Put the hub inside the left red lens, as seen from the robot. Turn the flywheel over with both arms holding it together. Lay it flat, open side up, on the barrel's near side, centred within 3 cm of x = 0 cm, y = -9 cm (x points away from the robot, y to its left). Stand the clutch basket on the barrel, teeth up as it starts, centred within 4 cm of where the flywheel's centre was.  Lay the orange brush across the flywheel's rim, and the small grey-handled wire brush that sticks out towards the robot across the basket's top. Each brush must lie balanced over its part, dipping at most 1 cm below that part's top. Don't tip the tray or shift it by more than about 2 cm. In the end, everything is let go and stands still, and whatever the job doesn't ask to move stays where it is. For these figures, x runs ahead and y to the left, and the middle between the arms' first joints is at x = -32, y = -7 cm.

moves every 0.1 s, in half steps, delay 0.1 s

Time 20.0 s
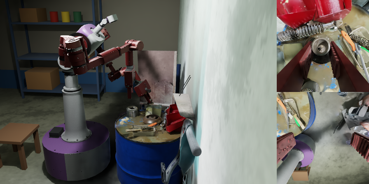C519 R486627597502600498491498400092e427562529 L523679699550585482458505410023e457645794

L678498556492492503490e545472489
L630498545492496503490e533478490
L574500528494498501490e519486494
L527498509e508494497
L504498502
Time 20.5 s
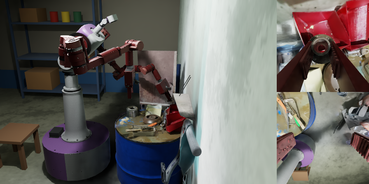C519 R486627597502600498491498400092e427562529 L565680712549585480462500408023e467639792

hold
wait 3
R511508507500498496500e504502502
R537532524498494486500e519504508
R564558547497486476500e536506518
R583572571496478466500e551510526
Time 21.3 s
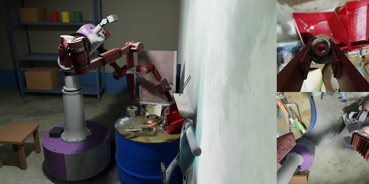C519 R492632600510599498494498400092e430562530 L565679712549585480462500408023e467638792

R587576595497468460500e558512532
R578570614501460458500e560512535
R559558624504456461500e556510536
R534544623506456467500e550508536
R514532601505464475500e537506528
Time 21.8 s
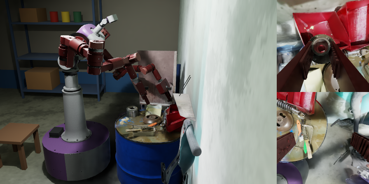C519 R512649628545589508526496404092e444565538 L565679712549585480462500408023e467638792

R501518562502478486500e524504517
R499506524502490496500e507500505
R500500504
hold
hold
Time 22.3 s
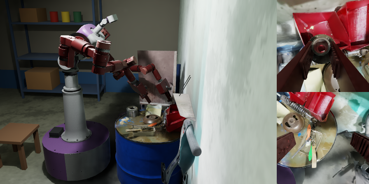C519 R513653640551584518540495408092e450566542 L565679712549585480462500408023e467638792

hold
R504504504e504502504
R516514516504500498500e513504511
R532526531507498493500e522506520
R543538545509494491500e534510530
R551550559511490491500e543512539
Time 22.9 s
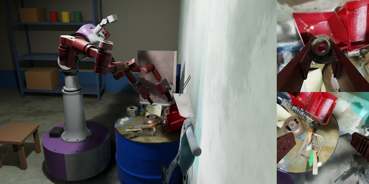C519 R518657645553582521541497409092e453567545 L565679712549585480462500408023e467638792

R554558570511486489500e548514551
R551566577511482487500e553516558
R544572584511476487500e554516566
R532576587511470489500e553518572
R518578588509466491500e551518577
